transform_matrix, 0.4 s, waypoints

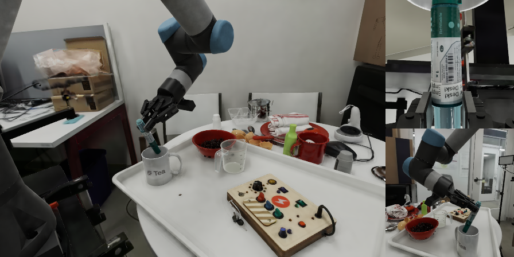R 338 152 196, -85 -15 -50, 17 -98 0, 21. Camera 90 -358 406, 58 71 -39, 75 -66 -8
matrix: 0.495 0.174 -0.851 0.338 0.086 -0.985 -0.151 0.152 -0.865 0.002 -0.502 0.196; gripper: 0.021

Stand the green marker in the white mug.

matrix: 0.493 0.177 -0.852 0.336 0.089 -0.984 -0.153 0.152 -0.866 -0.001 -0.501 0.162; gripper: 0.000
